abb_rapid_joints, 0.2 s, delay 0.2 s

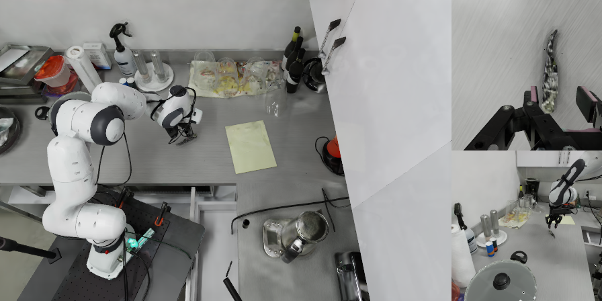R joints 15 32 -20 -120 20 148 19, 571 -55 64, -2 2 -100, 62 79 0, 47. Camera -43 -504 1328, 42 16 -89, 35 -93 0
MoveAbsJ [14.8,32.1,-20.1,-119.8,19.5,148.0,19.0], vmax, fine, tool0;
g_MoveTo 46.7;

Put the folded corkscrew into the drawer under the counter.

MoveAbsJ [12.9,39.0,-17.1,-117.9,22.2,153.9,15.6], vmax, fine, tool0;
g_MoveTo 44.3;
